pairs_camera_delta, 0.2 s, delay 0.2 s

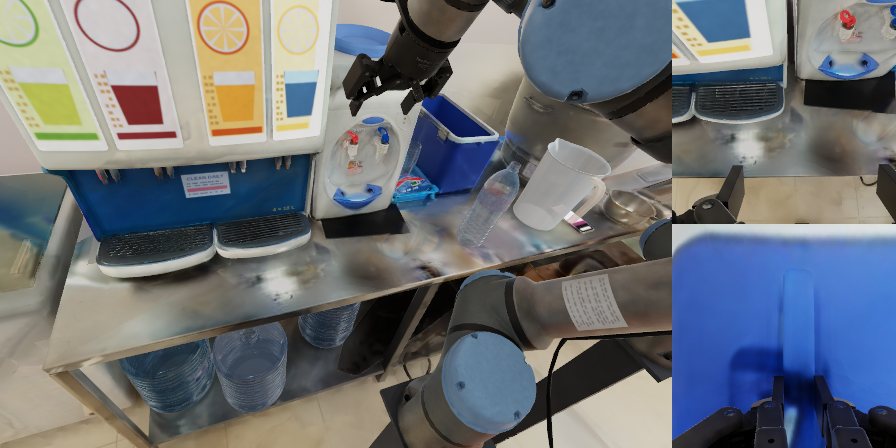R 609 -343 528, -12 54 83, 99 10 8, 22. L 69 -184 530, -27 30 92, 94 -13 32, 87. Camera 765, 12 -71 -69

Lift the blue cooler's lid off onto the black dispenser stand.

R: position x=-23 y=+3 z=+10 rotation rx=-0.3 ry=+1.2 rz=+1.2 grip=-22 | L: grip=+1
